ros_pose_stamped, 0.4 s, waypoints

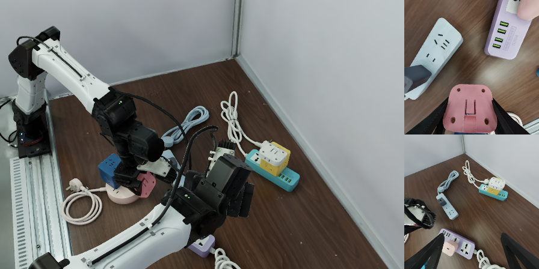R 401 -120 203, 40 66 -63, 83 -56 -5, 92. L 259 51 64, 14 -10 -98, -68 -74 -2, 65. Camera 185 -572 896, 24 64 -73, 94 -35 0
right_pose: {position: {x: 0.4012, y: -0.1197, z: 0.2028}, orientation: {x: -0.803, y: -0.415, z: -0.366, w: 0.223}}
right_gripper: {position: 0.0924}
left_pose: {position: {x: 0.2588, y: 0.0510, z: 0.0640}, orientation: {x: 0.928, y: -0.362, z: 0.084, w: 0.024}}
left_gripper: {position: 0.0645}

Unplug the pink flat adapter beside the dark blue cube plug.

right_pose: {position: {x: 0.4012, y: -0.1197, z: 0.2026}, orientation: {x: -0.802, y: -0.415, z: -0.366, w: 0.223}}
right_gripper: {position: 0.0932}
left_pose: {position: {x: 0.2581, y: 0.0516, z: 0.0827}, orientation: {x: 0.927, y: -0.361, z: 0.096, w: 0.031}}
left_gripper: {position: 0.0240}
